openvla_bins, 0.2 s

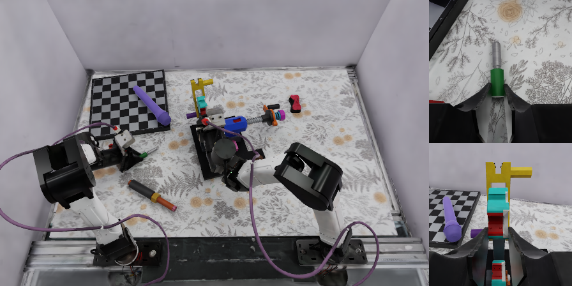R -30 -89 940, -25 -90 36, 97 -22 11, 24. L -270 48 1076, 76 -21 62, 56 70 -44, 16. Camera 963, -2 -51 -86

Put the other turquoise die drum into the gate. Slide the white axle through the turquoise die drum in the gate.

128 128 128 128 128 128 26 128 127 127 129 129 129 11
